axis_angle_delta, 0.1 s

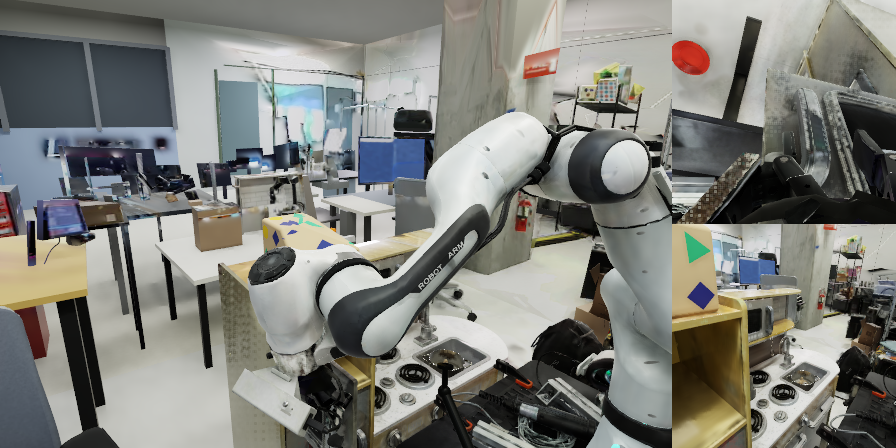R 288 518 349, 13 -31 -94, 94 35 1, 48. Camera -202 808 853, 81 -52 -26, -54 -84 0

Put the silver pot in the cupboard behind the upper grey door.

position: 1.6 0.9 6.2; rotation: 0.91 0.27 0.33 10.2; gripper: 4.8
